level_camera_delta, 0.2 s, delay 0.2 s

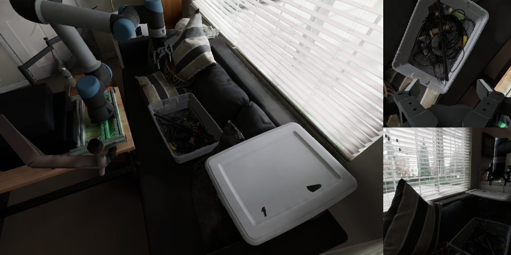R -159 561 935, 4 100 -3, -59 0 -81, 85. Camera 1180, -1 76 65, 100 1 0

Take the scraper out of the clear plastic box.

R635596477499555490500
